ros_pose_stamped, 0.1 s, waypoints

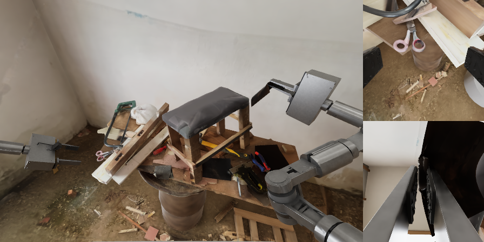R 653 -350 423, 80 60 1, 3 -2 -100, 8. L 576 492 91, 37 -67 -64, -88 -48 0, 89. Base. Head 0 40. Camera 57 2 731, 77 0 -64, 0 -100 0
right_pose: {position: {x: 0.6526, y: -0.3496, z: 0.4230}, orientation: {x: -0.636, y: 0.303, z: -0.327, w: 0.630}}
right_gripper: {position: 0.0084}
left_pose: {position: {x: 0.5756, y: 0.4917, z: 0.0906}, orientation: {x: 0.781, y: -0.461, z: 0.363, w: 0.215}}
left_gripper: {position: 0.0890}
base: {forward: 0.0000, left: 0.0000, turn_left: 0.000}
head: {pan: 0.000, tilt: 0.698}

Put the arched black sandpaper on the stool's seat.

right_pose: {position: {x: 0.6545, y: -0.3498, z: 0.4229}, orientation: {x: -0.637, y: 0.301, z: -0.327, w: 0.630}}
right_gripper: {position: 0.0000}
left_pose: {position: {x: 0.5758, y: 0.4918, z: 0.0906}, orientation: {x: 0.784, y: -0.457, z: 0.360, w: 0.216}}
left_gripper: {position: 0.0872}
base: {forward: -0.0001, left: 0.0002, turn_left: -0.001}
head: {pan: 0.000, tilt: 0.696}
